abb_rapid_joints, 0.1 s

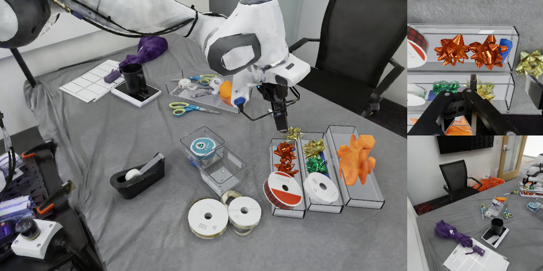R joints -21 59 -8 -63 3 138 18, 755 -370 126, 21 -18 -96, 70 71 2, 63. Camera 269 -721 619, 40 62 -67, 81 -58 -6
MoveAbsJ [-20.6,58.6,-7.5,-63.1,2.9,138.0,17.8], vmax, fine, tool0;
g_MoveTo 62.7;

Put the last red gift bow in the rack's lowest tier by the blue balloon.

MoveAbsJ [-20.0,56.6,-8.2,-66.8,2.5,139.1,17.7], vmax, fine, tool0;
g_MoveTo 62.6;
